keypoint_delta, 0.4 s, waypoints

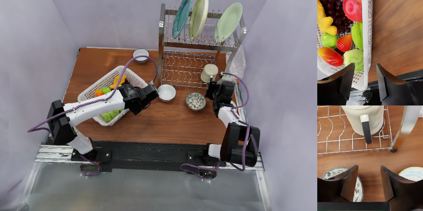R 328 806 516, 8 49 87, 98 10 -15, 46. L -120 750 390, -9 84 54, 66 45 -60, 43. Camera 916, 2 89 46, 100 -2 0

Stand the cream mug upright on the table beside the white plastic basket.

R505504522488482507499473517 L503501502500502499494496503
